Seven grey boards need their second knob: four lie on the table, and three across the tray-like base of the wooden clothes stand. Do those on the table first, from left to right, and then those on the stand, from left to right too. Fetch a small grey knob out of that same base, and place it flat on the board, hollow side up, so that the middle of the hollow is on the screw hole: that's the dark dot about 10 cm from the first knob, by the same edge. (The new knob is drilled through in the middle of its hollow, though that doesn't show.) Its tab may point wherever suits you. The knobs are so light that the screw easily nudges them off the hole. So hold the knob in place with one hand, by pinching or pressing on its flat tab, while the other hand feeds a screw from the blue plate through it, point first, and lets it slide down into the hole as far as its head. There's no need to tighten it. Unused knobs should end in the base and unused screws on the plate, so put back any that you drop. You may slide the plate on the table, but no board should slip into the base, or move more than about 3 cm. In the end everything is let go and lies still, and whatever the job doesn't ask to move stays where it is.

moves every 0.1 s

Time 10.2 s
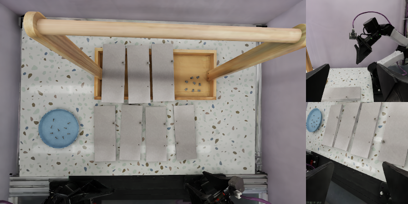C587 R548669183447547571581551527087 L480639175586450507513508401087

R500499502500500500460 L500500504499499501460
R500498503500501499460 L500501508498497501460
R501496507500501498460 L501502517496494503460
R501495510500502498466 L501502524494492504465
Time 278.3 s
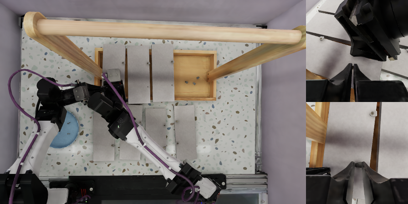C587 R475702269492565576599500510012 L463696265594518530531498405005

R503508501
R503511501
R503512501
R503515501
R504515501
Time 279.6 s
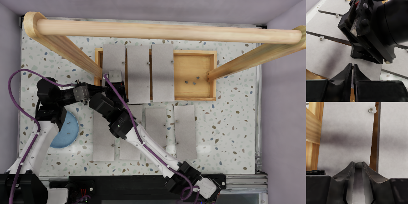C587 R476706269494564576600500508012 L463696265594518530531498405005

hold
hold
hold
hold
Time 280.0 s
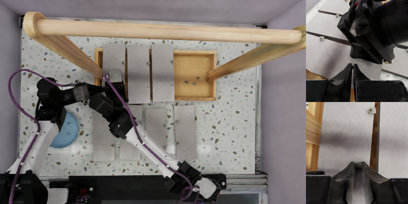C587 R476706269494564577600500508012 L463696265594518530531498405005

R500501499500499499515
R500501499500500499515
R500501499500500500513
hold
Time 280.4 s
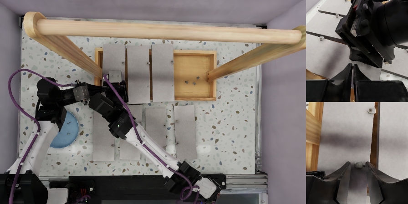C587 R476706269494564577600499508026 L463696265594518530531498405005

hold
hold
hold
R501500499
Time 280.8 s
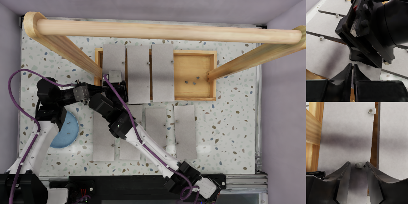C587 R476706269494563577600500508026 L463696265594518530531498405005

R500499499
R501495499
R501492498
R501489498
R501485498
R501482499
R502478500499498500500
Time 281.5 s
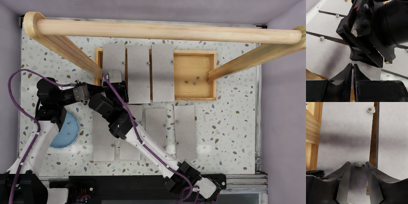C587 R477706269495564576600498508026 L463696265594518530531498405005

R500477502501494501500
R498475503503489502500
R496475502506482503500
R496475501507476504500
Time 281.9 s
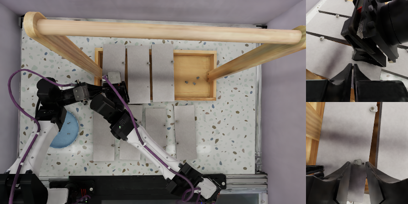C587 R477706267490564576599497516026 L463696265594518530531498405005

R496474502508472505500
R494474506509470506500
R493473507510468507500
R492473507510468507500
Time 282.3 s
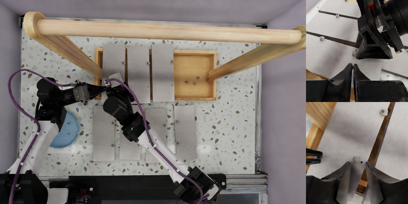C587 R478706267469561573592499539026 L463696265594518530531498405005

R492473505510467507500
R491473504511467507500
R492474503511467508500
R492473502511467509500
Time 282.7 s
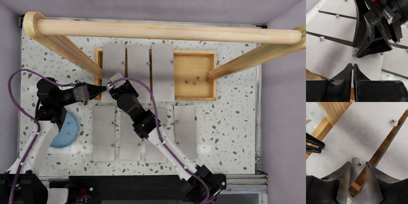C587 R478706268449556565579501561026 L463696265594518530531498405005

R492474501510467510500
R492474499510466510500
R492474498510466510500
R492475496510465510500
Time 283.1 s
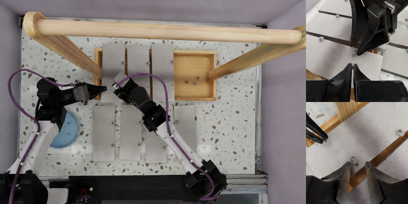C587 R478706269430550551561504579026 L463696265594518530531498405005

R491475496510465511500
R491478496509465512500
R491481497508465512500
R491481499508466513500
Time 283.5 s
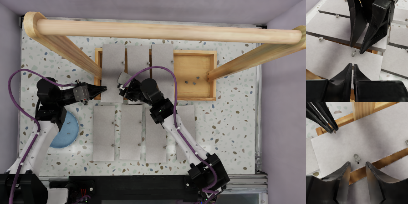C587 R478706269415543531537506593026 L463696265594518530531498405005

R491477499508466513500
R493478496507466513500
R495479495506467512500
R497480494505468512500
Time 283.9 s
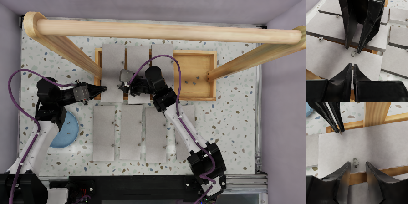C587 R477705270406534509512506599026 L463696265594518530531498405005

R498483493504472511500
R500486492503475510500
R501490491502481508494
R501491492502486506495
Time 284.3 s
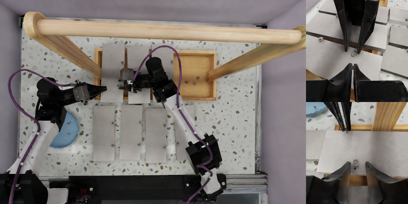C587 R476705270404529493494504600024 L463696265594518530531498405005

R502491494502490505500
R501492496501492504500
R501493497500494504500
R502493498500495504500
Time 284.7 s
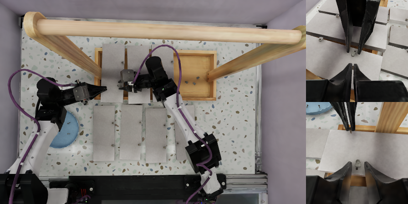C587 R476705269404528490490503599022 L463696265594518530531498405005

R502493498500496503500
R502493498500496503500
R502493498500496503500
R502493498500496503500
R502493499500496503500
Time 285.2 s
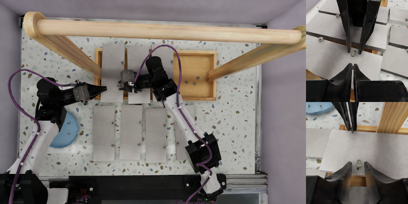C587 R476705268404527488488504599022 L463696265594518530531498405005

R502493500500497503500
R501493501
R500493501
R499494501
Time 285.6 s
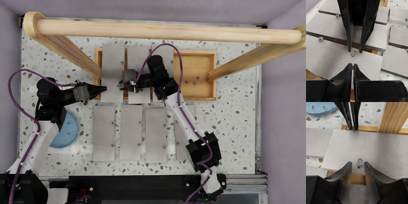C587 R476705268404525486486504599022 L463696265594518530531498405005

R498495501
R499497501
R499498501
R499498501
R499498501
R499498501
R499498501
R499498501
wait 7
R499500499
R498501499
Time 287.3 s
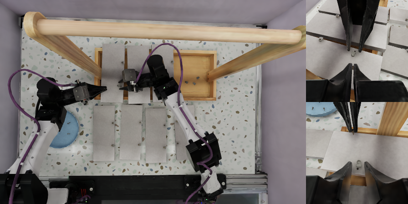C587 R476704269404524486486503599022 L463696265594518530531498405005

R498503499
R499506499
R500508499
R500510499
